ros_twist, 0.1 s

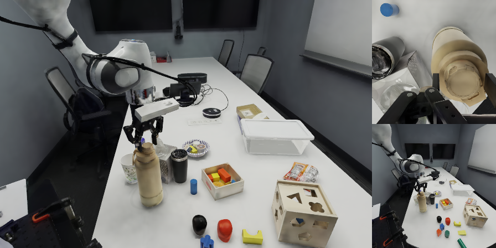R 485 50 261, 0 0 -100, -100 6 0, 56. Camera 160 -504 664, 60 65 -46, 72 -69 -3

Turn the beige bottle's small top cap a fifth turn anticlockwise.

twist: {linear: {x: -0.004, y: 0.003, z: 0.090}, angular: {x: 0.04, y: 0.03, z: 0.00}}
gripper: {position: 0.088}
